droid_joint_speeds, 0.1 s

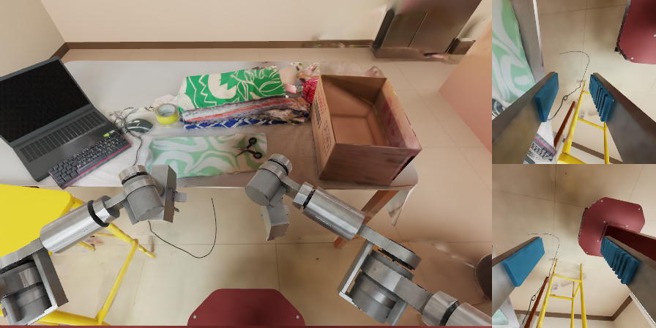R joints 143 -115 34 44 31 -94 -44, 350 -65 73, 0 1 -100, -98 -18 0, 71. L joints -111 -82 148 -98 -7 93 30, 418 227 87, 31 1 -95, -95 -2 -31, 38. Torso joints 256. Base. Head 0 53. Camera 59 -1 755, 61 0 -79, 0 -100 0

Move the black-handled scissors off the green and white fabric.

[0.00, 0.00, 0.00, 0.00, 0.00, 0.00, 0.00, 0.07, 0.00, 0.00, 0.00, 0.00, 0.00, 0.00, 0.00, 0.49, 0.000, 0.048, 0.010, 0.00, 0.00, 0.00]
